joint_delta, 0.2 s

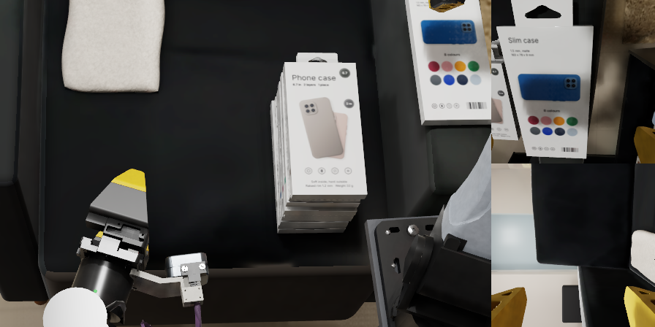R joints 126 188 133 54 57 90, -257 388 222, 37 93 -1, 1 -2 -100, 67. L joints 67 124 80 -47 -4 -20, 137 567 284, -7 2 -100, 100 -5 -7, 92. Camera -276 10 1229, 13 37 -92, 99 -9 10

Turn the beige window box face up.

R500500500500500500501 L496498502479496490501
